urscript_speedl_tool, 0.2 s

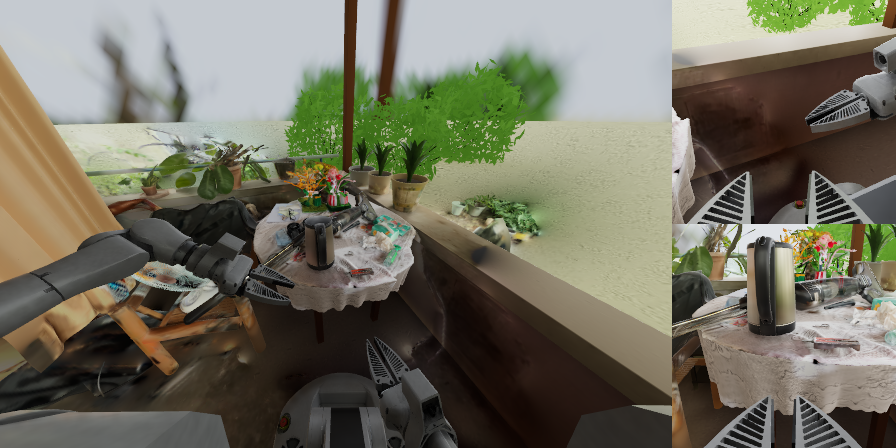R 97 528 273, -28 28 92, 96 0 29, 15. L -134 411 347, 86 50 -3, -3 0 -100, 44. Base. Camera 625, 0 50 87, 100 0 0

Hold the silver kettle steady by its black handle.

speedl(in_tool([0.000, 0.000, 0.000, 0.00, 0.00, 0.00]), a=5) # right
rq_move(225) # right
speedl(in_tool([0.000, 0.000, 0.000, 0.00, 0.00, 0.00]), a=5) # left
rq_move(162) # left
set_base([0.049, -0.010, 0.05])
